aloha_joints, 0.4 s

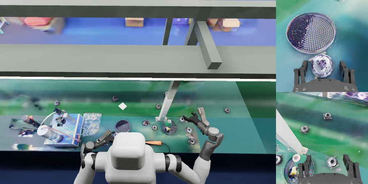R joints -20 42 55 -116 13 58 70, 369 -436 218, 76 32 -57, 37 -93 -3, 72. L joints 49 18 -17 -132 3 17 -55, 245 159 17, 51 -64 -58, -78 -62 0, 72. Camera -88 -41 1282, 53 1 -85, 2 -100 0
[0.861, 0.320, -0.291, -2.305, 0.046, 0.293, -0.960, 1.00, -0.353, 0.736, 0.955, -2.025, 0.223, 1.009, 1.224, 1.00]

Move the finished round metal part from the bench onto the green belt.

[0.860, 0.320, -0.290, -2.304, 0.047, 0.293, -0.958, 0.50, -0.353, 0.736, 0.955, -2.025, 0.223, 1.009, 1.224, 1.00]
